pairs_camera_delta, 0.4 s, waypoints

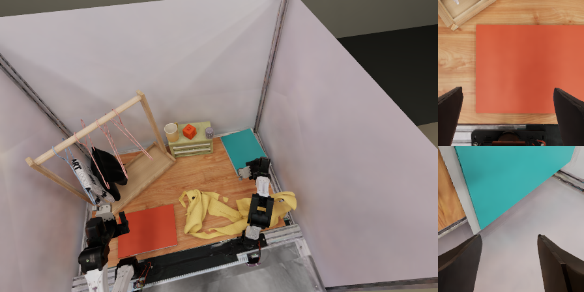R 235 113 1386, -20 -19 96, -24 -94 -23, 55. L -471 357 1027, -17 -26 95, 97 -19 12, 87. Camera 1334, 0 -56 -83

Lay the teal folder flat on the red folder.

R: position x=+87 y=+5 z=+53 rotation rx=+1.0 ry=+0.6 rz=+5.6 grip=+1 | L: position x=+0 y=+0 z=+0 rotation rx=+0.0 ry=+0.0 rz=+0.0
